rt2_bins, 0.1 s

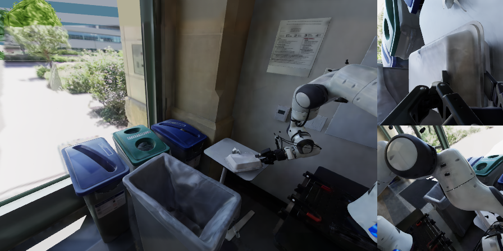R 485 -254 61, 73 51 -46, -25 -42 -87, 47. Camera 198 686 698, 65 -61 -44, -66 -75 6

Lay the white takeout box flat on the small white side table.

0 128 129 128 128 128 128 35
